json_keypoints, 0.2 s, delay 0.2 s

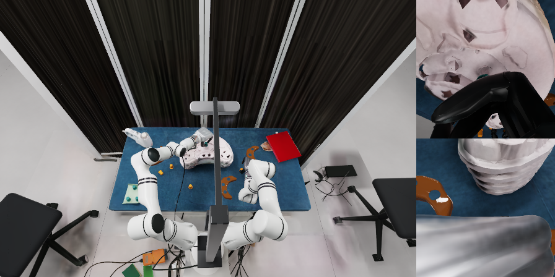R 450 -210 52, 30 51 -81, 94 -31 15, 44, tips -16 90 123, -29 126 143, -35 81 101, -52 80 94, -58 82 63. L 550 18 159, -10 -20 -97, 76 -65 5, 17, tips 8 94 118, 24 110 143, 29 81 92, 42 77 76, 60 72 74. Camera -174 23 1278, 56 -1 -83, 1 -100 2
{"right": {"points": [414.9, -271.1, 148.6, 420.3, -199.7, 47.2, 480.5, -219.8, 56.5], "thumb": [-16.2, 90.2, 123.4], "index": [-29.4, 126.3, 143.1], "middle": [-34.8, 80.7, 100.5], "ring": [-52.1, 79.5, 94.0], "little": [-58.3, 82.0, 62.7]}, "left": {"points": [562.1, 42.3, 276.3, 563.7, 6.4, 160.4, 535.9, 30.3, 158.4], "thumb": [7.5, 94.4, 118.2], "index": [23.8, 110.0, 142.7], "middle": [29.4, 80.9, 92.5], "ring": [41.7, 77.4, 76.0], "little": [60.2, 72.3, 73.6]}}

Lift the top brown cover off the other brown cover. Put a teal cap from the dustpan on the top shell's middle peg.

{"right": {"points": [415.9, -274.5, 146.0, 422.1, -204.3, 44.2, 479.4, -223.1, 53.0], "thumb": [-16.3, 90.0, 123.8], "index": [-29.4, 126.4, 143.1]}, "left": {"points": [562.1, 42.4, 276.3, 557.4, 12.0, 159.8, 542.2, 25.0, 158.8], "thumb": [7.6, 94.3, 118.5]}}
